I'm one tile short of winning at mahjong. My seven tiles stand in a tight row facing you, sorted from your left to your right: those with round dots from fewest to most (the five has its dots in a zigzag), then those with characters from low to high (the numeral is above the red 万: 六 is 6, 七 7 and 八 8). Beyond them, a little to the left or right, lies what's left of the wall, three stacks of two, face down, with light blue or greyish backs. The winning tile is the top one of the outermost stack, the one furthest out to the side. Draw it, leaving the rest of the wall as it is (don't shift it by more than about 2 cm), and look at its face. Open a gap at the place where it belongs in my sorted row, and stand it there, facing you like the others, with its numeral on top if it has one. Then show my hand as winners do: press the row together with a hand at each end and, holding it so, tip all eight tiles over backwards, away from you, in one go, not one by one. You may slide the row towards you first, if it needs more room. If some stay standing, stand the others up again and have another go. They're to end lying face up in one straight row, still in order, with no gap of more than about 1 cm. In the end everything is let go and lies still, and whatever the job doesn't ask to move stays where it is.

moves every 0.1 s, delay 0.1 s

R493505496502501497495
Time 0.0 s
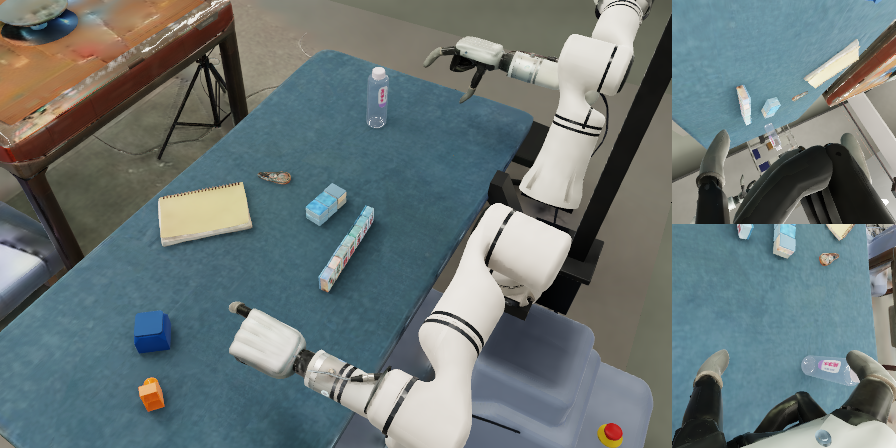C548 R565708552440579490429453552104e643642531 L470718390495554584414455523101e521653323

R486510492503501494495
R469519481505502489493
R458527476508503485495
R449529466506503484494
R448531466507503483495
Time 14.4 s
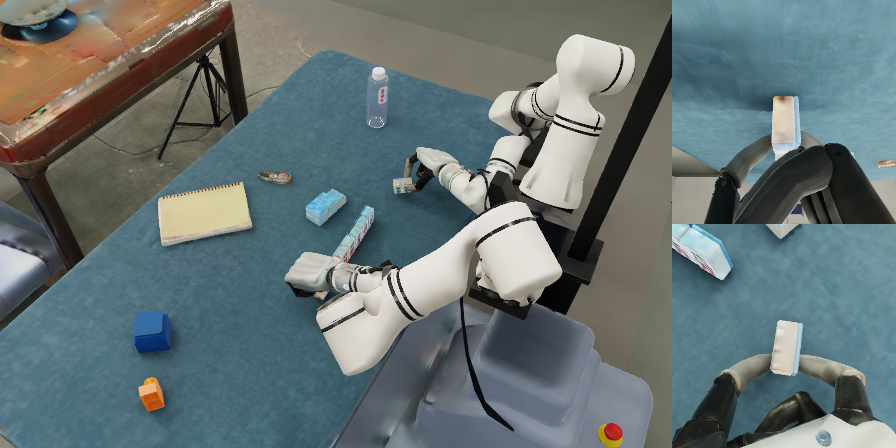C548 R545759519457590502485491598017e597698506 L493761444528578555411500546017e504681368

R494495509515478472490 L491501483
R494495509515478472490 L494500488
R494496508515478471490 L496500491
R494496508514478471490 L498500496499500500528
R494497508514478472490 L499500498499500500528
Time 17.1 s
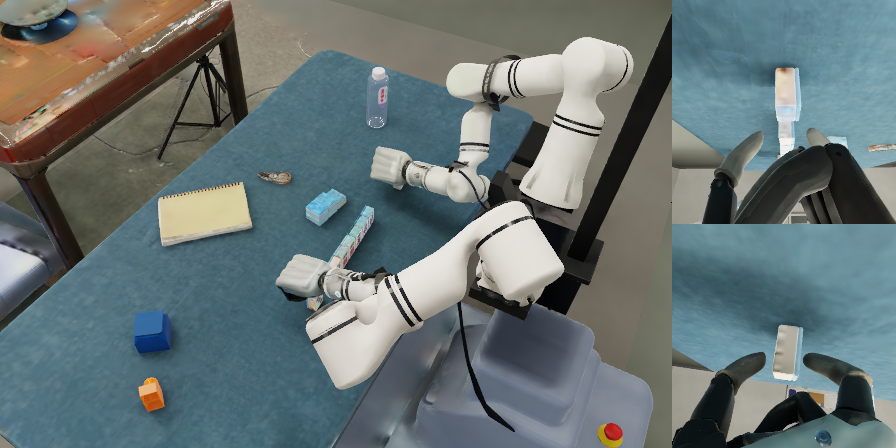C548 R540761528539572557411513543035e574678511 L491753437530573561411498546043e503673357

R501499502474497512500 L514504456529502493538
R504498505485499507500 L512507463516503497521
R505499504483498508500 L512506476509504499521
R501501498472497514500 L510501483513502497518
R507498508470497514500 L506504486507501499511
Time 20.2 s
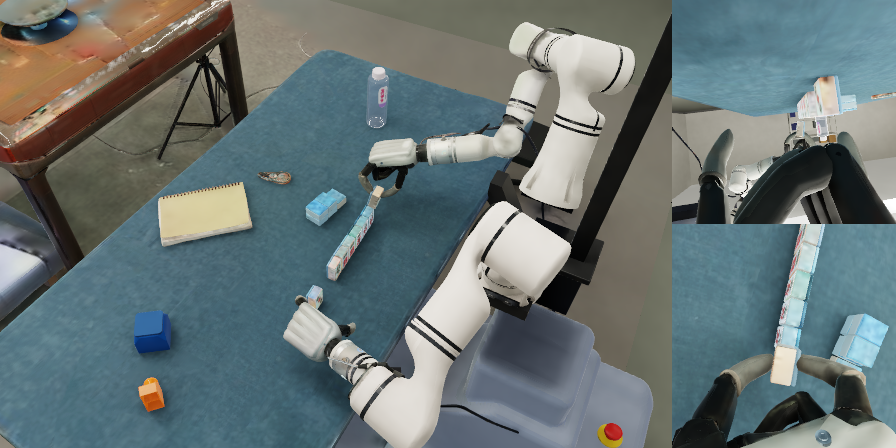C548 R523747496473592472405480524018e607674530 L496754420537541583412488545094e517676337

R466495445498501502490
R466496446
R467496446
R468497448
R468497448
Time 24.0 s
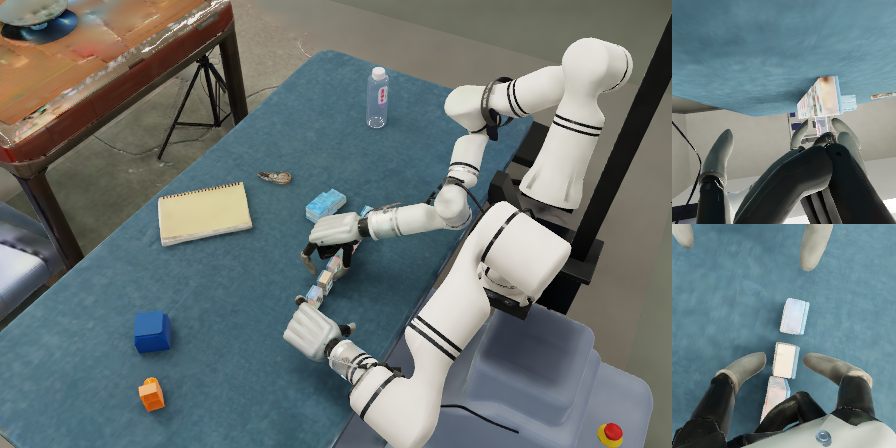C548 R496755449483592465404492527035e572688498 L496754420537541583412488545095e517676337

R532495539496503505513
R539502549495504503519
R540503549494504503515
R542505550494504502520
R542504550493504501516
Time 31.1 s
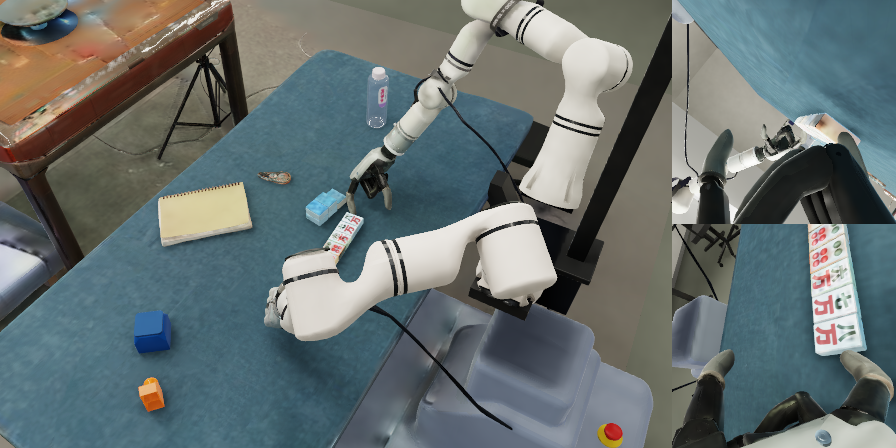C548 R522758497512560421430561536096e577644526 L489759434564533570429561536095e494649363

L501499503
L501499503
L501499503
L501499503
L502499503
L502498503
L502498503
R500499501 L500498500
R502499504 L499498498
R505494510 L495493492
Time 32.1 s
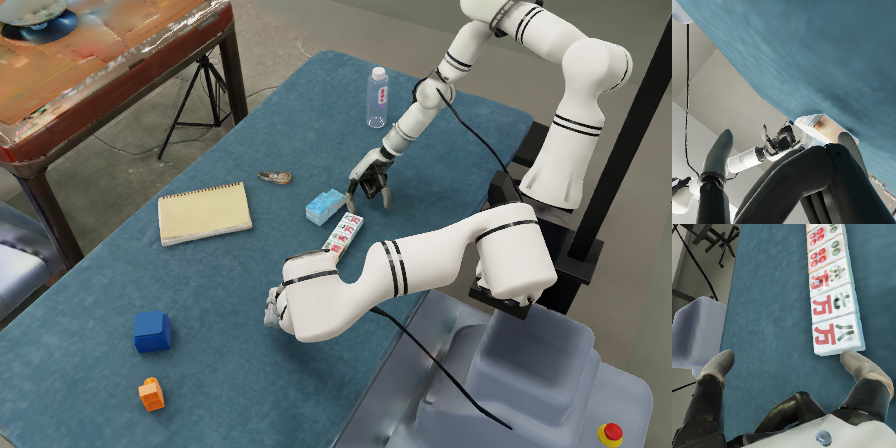C548 R522758498512560421430562536096e577643527 L489759434564533569430561536095e494649362

R507490516 L491489487
R509480522503502503500 L487481480501499504500
R512473525506502506500 L487474477502499508500
R519473529514503515500 L485474473505498520500
R525476532521504523500 L485477470508497530500
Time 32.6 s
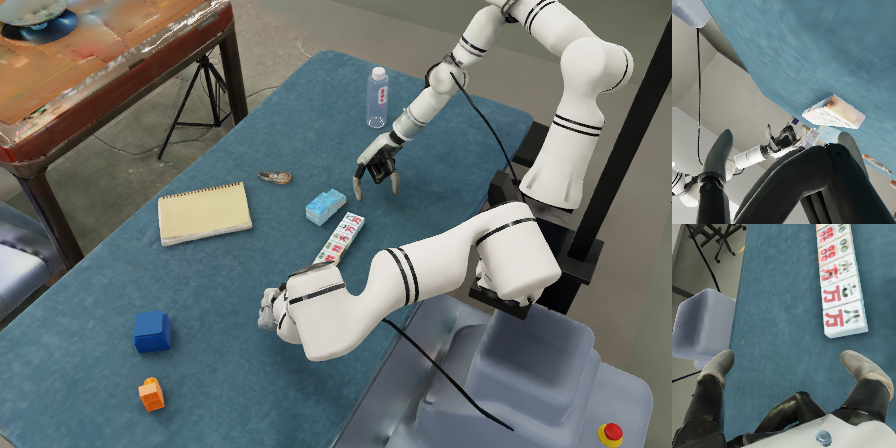C548 R527750505508565425425554539096e587640531 L487750426562536570425554539095e498646351

R532479531524506527500 L487480467510497535500
R532481532525507530500 L485480466511497538500
R534484531524507529500 L488481467511497537500
R536487530524507527500 L491482468510498537500
R528492525519505519500 L494488475507498527500
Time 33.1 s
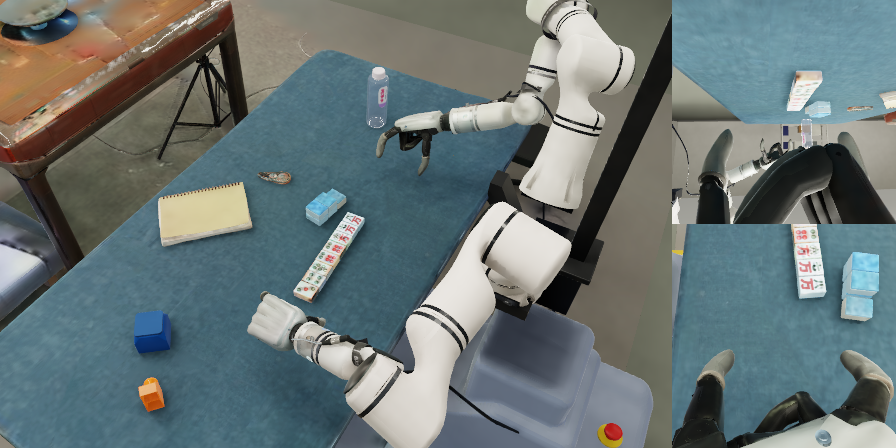C548 R541739519465584459416491553096e616654537 L481740411531554578410491542095e516656328

R521497518513504512500 L498492484505499518500
R510498511506502506500 L497495492503499509500
R506502506 L499500495
R503502504 L499500497
R503502504 L498500496
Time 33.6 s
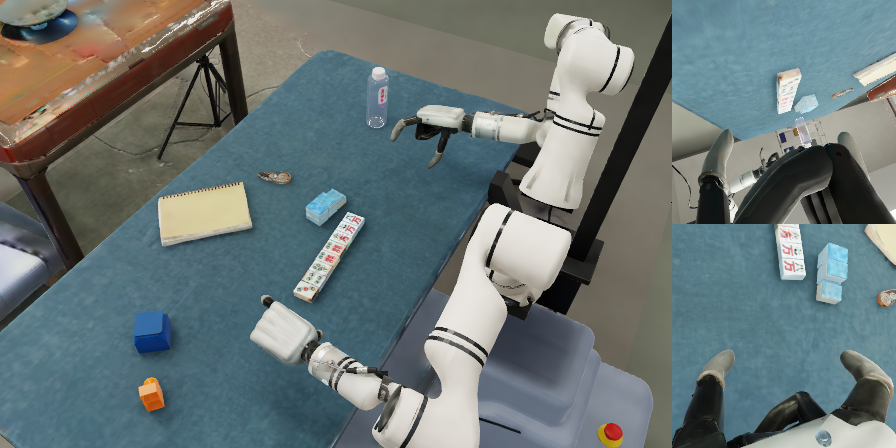C548 R547737524450582472421469553096e626666533 L480737406518554582414469540095e525665324

R503501504 L498500496
R503501504 L498500496
R502501504 L499501497
R501501503 L499501498
R501500502
hold
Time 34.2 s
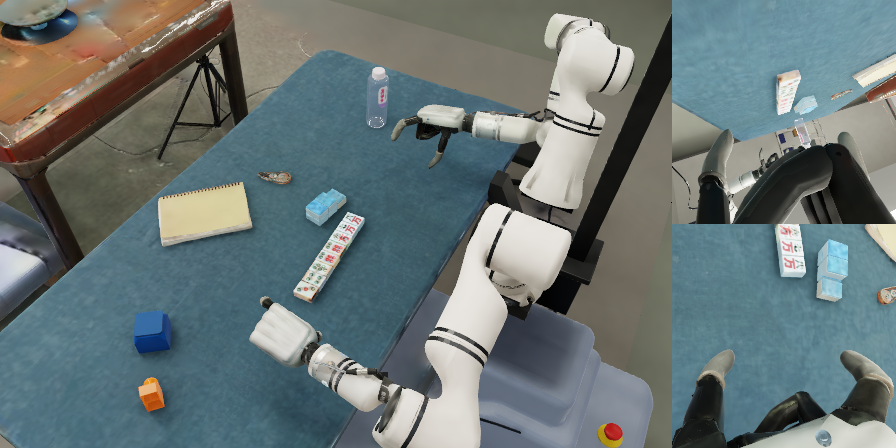C548 R547737525450582473421470554096e626666533 L480737406518555582413469539095e525665324

hold
hold
hold
hold
hold
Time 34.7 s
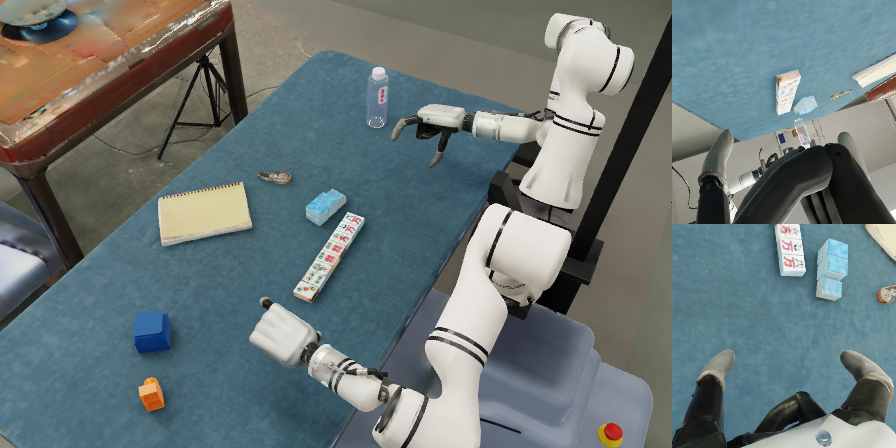C548 R547737525450582473421470554096e627665533 L480737406518555582413469539096e525665324

hold
hold
hold
hold
hold
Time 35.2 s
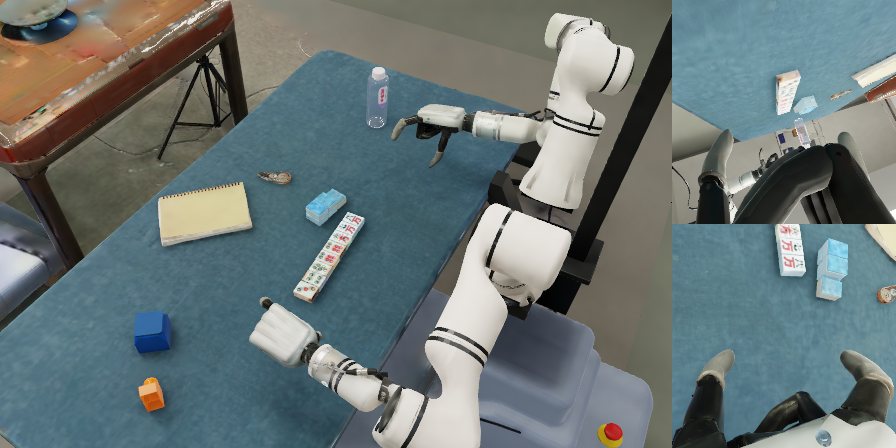C548 R547737525450582473421470554096e627665533 L480737406518555582413469539096e525665324

hold
hold
hold
hold
hold
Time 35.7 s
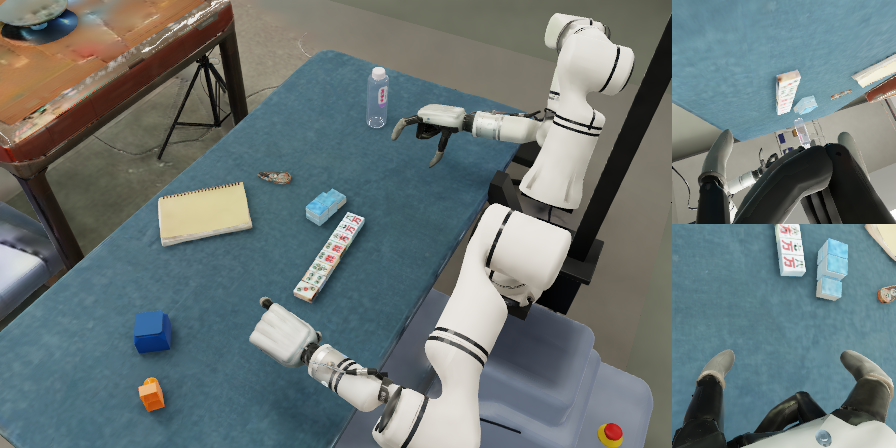C548 R547737525450582473421470554096e627665533 L480737406518555582413469539096e525665324

done
